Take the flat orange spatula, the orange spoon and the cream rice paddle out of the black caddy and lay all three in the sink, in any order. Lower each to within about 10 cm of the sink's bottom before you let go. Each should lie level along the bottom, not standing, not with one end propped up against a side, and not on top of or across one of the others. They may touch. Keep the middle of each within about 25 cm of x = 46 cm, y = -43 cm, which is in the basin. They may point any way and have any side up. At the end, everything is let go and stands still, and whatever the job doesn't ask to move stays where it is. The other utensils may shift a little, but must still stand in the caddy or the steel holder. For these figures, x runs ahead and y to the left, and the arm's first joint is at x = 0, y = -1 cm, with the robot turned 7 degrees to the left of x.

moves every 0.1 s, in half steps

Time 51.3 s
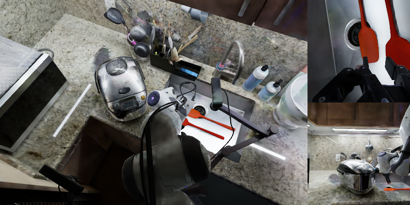C565 R546754357549584521446549432031e509620260

R462416505542522532508
R459418508544522531508
R458416511544522531510
R459414513544522531500
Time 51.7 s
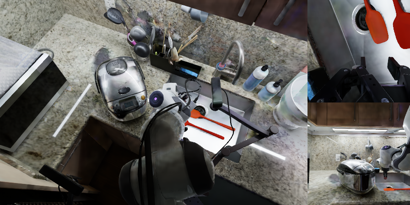C565 R541743363541584536432554451041e508614255

R460412514542522532508
R463410515542522532500
R465410519542522532507
R466410521542522532500
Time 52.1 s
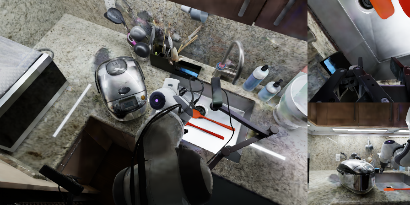C565 R537732368536580548422554469047e506611251

R466412521543522534507
R467412522543524534500
R469414523543524534500
R472414528545522533500
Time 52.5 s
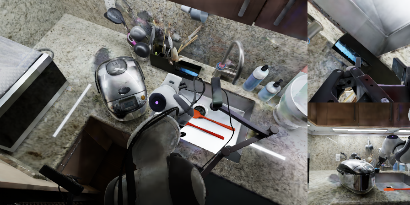C565 R532718374530574561412546489054e501609246

R476418531545522530500
R478420532545522530500
R483422532547520529500
R483420532547520529500
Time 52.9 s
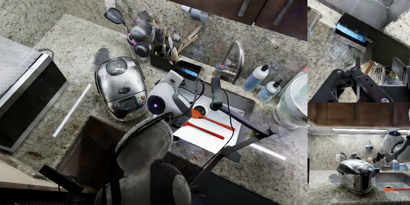C565 R528706380527564572405531507054e495611243

R489420531549520528500
R493420529549518528500
R497422533551516527500
R502426538550516526500
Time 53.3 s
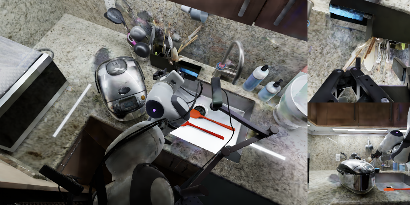C565 R525696385525551582403513521054e488617241

R508444541539512518500
R508462541529508512500
R508474536521504505500
R511478533516502505500
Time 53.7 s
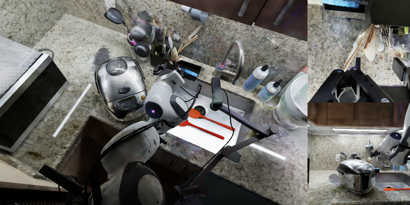C565 R525692390526542587404502528054e484624243

R513478529515502503500
R513480529513502502500
R511482528513500502500
R509484525513500502500
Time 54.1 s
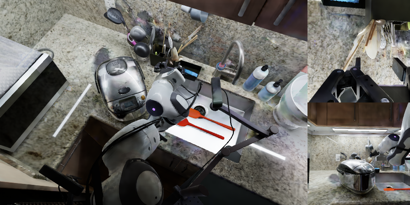C565 R527691393527539588404500529054e484627245

R508486519511500503500
R505486513508500502500
R502486508508498502500
R503486505508498502500
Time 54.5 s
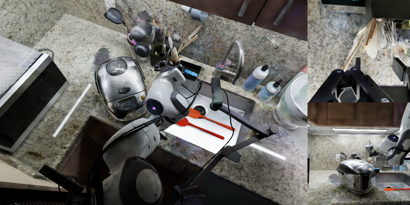C565 R527691395527538588404500529054e484628247

R503486505508500502500
R505486504508500502500
R504490503
R502494504
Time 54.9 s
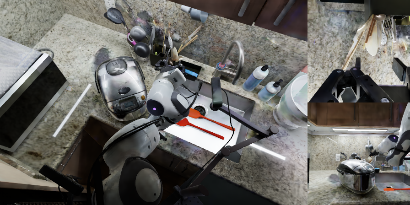C565 R527690395527536589405497530054e484629247

R501496502
hold
hold
hold
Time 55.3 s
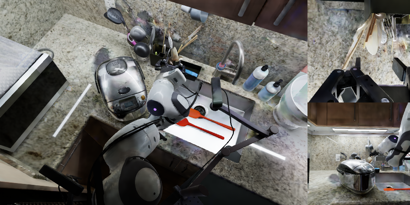C565 R527689396526535590404497529054e484629247

hold
hold
hold
hold
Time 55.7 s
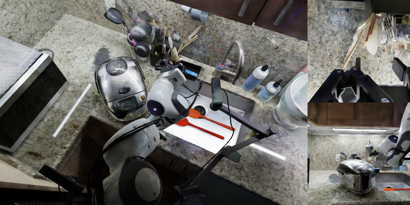C565 R527689396526535590404498529054e484630247

R507510521
R513522545
R521532570
R529538589
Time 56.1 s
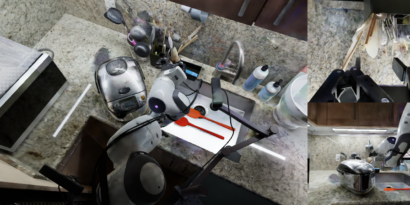C565 R529691400526535590404496529054e486632251

R522532572
R516530564
R510528558
R504526550
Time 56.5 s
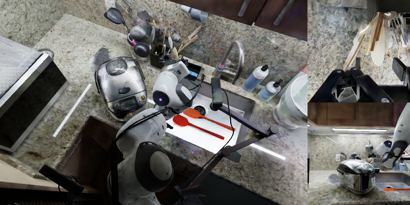C565 R532695409526535590404497529054e491637258

R503524544
R502518529497502499460
R500514518497502499460
R498510510496502502460
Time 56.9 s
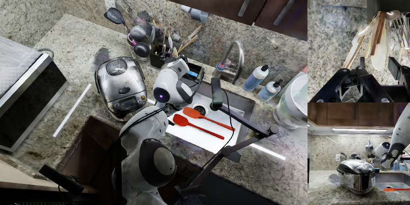C565 R533696413526534590404498528041e493640261

R498508505496502502460
R500508504496502502469
R499508503496502502479
R499508503496502502489
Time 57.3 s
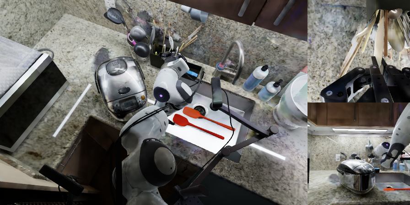C565 R532695414526534590404497528004e494640261

R498508501
R501498502492502502500
R504486503488502502500
R505458493488506502497
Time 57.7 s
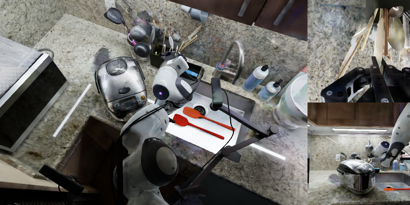C565 R532695415526536590404498529004e495639261

R506430481491508505497
R505396468495512507497
R503374455497514506497
R502362444497516506497
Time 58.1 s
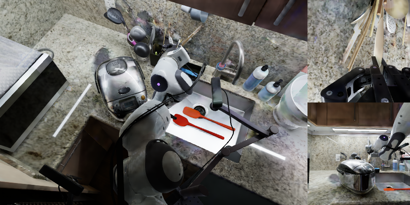C565 R533683415530538588406497533004e496630258

R501360438495518507497
R498366437492518506497
R499374439492516506497
R498384445492514506497
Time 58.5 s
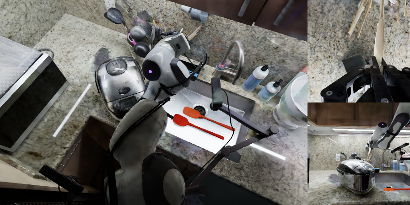C565 R532658410537539584410495543004e494617248

R498392449494512506497
R501432459496506505497
R499466469495502503497
R501494477
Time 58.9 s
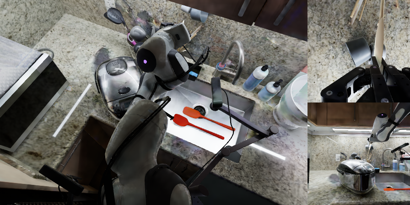C565 R532646406540540583412492546004e495610243

R503506480
R501508481
R500506482
R499502485
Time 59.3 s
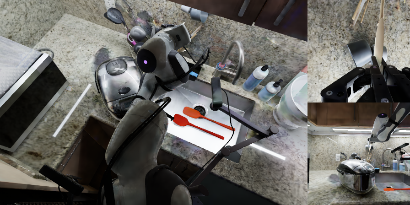C565 R532648405540541582412493546004e495610242

R500498487
R501496493
R503496496
hold
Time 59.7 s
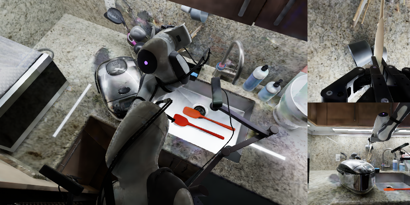C565 R532647404539542582411494546004e496608241

hold
hold
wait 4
R490490476499500498497
R482480449495498496497
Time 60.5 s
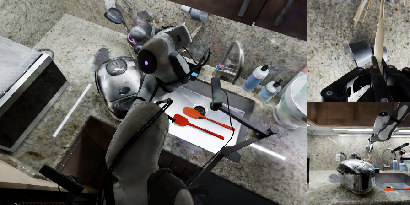C565 R532646403540542582411495546004e496608239

R482480444495498498497
R482502428482490496497
R485524417471484493497
R494526433474486493497
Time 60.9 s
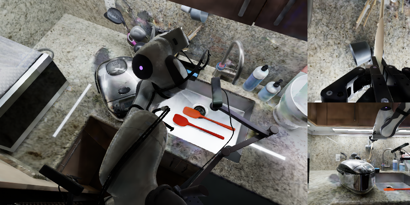C565 R529646394539545580410503543004e495603232

R497544438469482494497
R498560445464478492497
R502576449459476488497
R500586453458474489497
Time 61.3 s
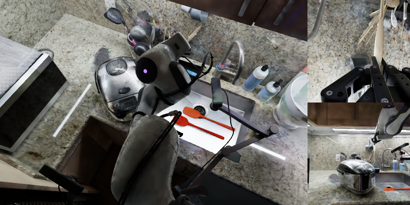C565 R530655386536556574407517533004e502597228

R495564464468478495497
R497566472469480494497
R500570475471480493497
R502564478473482492497
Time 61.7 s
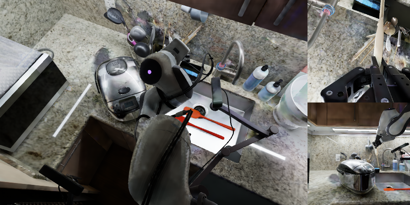C565 R529665382533565568406526521004e508593228

R505570479473482492497
R508576480472482490497
R508572482475482491497
R512576480472482490497
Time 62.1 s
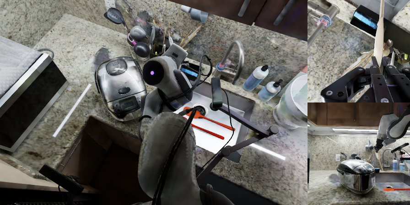C565 R530678378532573560406535507004e512593231

R515580476471482488497
R516574478472484490497
R516578475472484490497
R520582474470482491497
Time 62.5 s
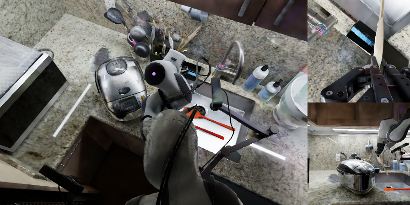C565 R531690374532579552409542492004e514594235

R521578475473484492497
R523584474472484490497
R524588473470486491497
R524586476473488492497
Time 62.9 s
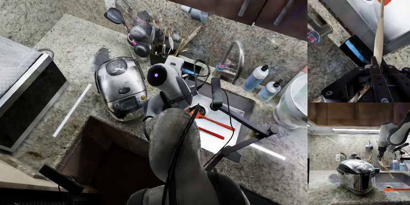C565 R533699370532583545413545478004e516595237

R528592476472486490497
R530596475471486488497
R531592477472488490497
R532594474472488490497
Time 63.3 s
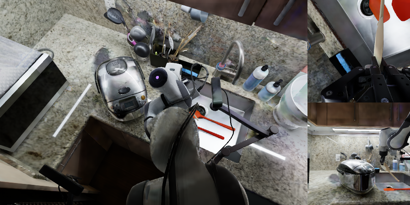C565 R537712365535587534420547462004e516598242

R532596471469486489497
R530588475473488492497
R531590472472486490497
R531592470469486489497
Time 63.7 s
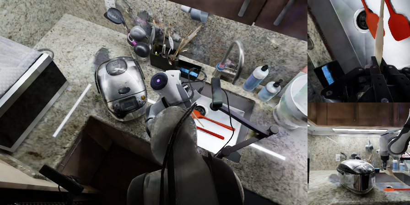C565 R540724359537589525428545447004e516601246

R529584473472488490497
R530586471471488488497
R532588467471486488497
R531580472474488489497
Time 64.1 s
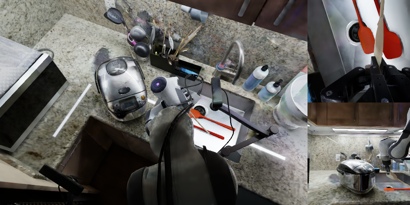C565 R543734353541590515436540434004e515604249

R533582469473486487497
R535582463472484485497
R532574467475486486497
R534580466475486486497
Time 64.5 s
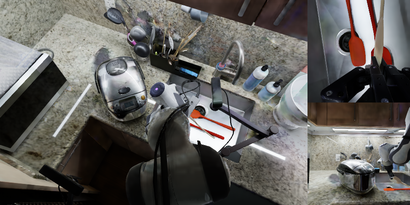C565 R545744346545589507445534424004e514609253

R535586463474486485497
R535588463474486485497
R533592469477488487497
R529590478483492489497
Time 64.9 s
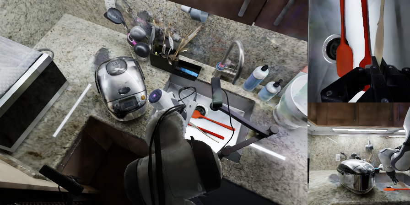C565 R548753340550587501454527416004e512613256

R526582486486494491497
R525574491489496492497
R521558498493498495497
R519552501495500496497
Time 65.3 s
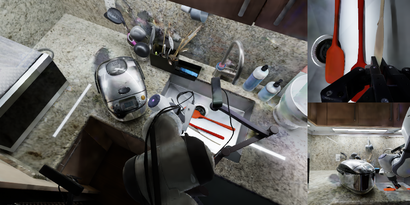C565 R549762336553585497459523412004e510619260

R516546505
R516544505
R515542503
R515542503
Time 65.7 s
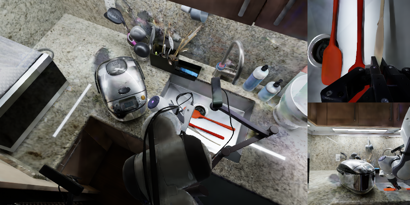C565 R550765336554584497460522411004e509621261

R514542504
R514544506500504500497
R513540507
R514534509
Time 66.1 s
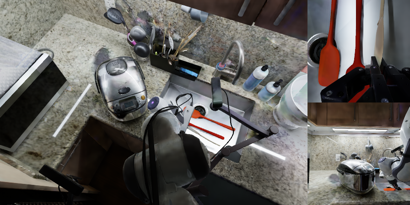C565 R550767336555584496460521411004e509623262

R513528507
R513524507
R512524505
R514524504
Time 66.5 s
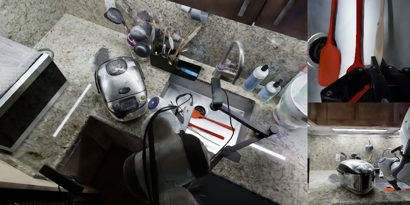C565 R550768336555584496460521411004e509624263

R513522502
R509518504
R502510504
R497504504
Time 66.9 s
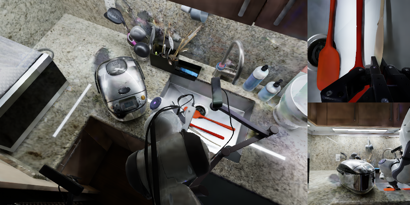C565 R552771336554584495459521411004e510626264

R494498501
R495496498
R498496496
R500496496
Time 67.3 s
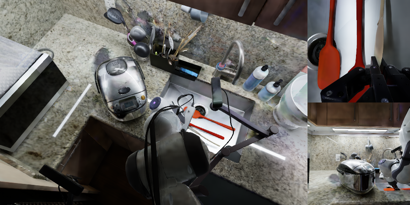C565 R552771337554584495458522412004e510626265

R500496496
R500496496
R500496496
R500496496
R500496496
R500496496
R500496496
R501496497
R501496497
R502496499
R502496499
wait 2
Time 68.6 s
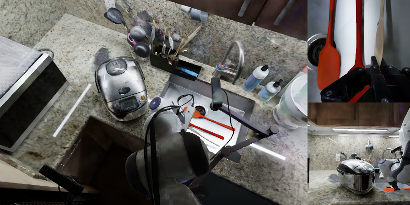C565 R552771337554584495458522412004e510626264

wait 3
R500512500
R500522500
R500522500500500500517
R499522503502500499517
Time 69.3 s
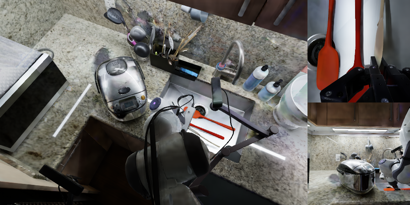C565 R552771336554584495458522412010e510626264

R500520504502500499515
R500520504500500500505
R494506494
R491492482
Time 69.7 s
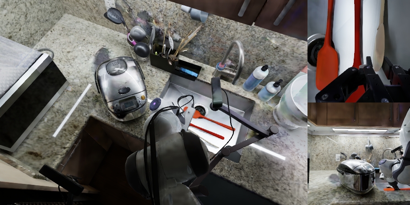C565 R551772336554584495458522412020e510626264

R490462490
R493430499
R501396524502500499516
R511374542499500498516
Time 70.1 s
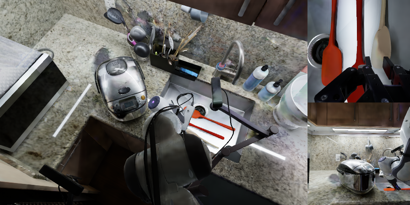C565 R550765337554584497458524413028e511622262

R514366556496498497540
R517368566495496498535
R516386568495496498540
R519402565493496499540
